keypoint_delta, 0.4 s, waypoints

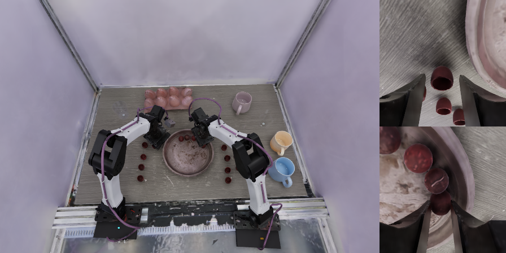R 74 976 465, -11 96 24, 89 -1 46, 29. L -179 971 458, 11 98 14, 74 1 -67, 51. Camera 1002, 0 86 50, 100 0 0

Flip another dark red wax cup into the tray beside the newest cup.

R500500500487500493513500507 L500500500479501518520501481
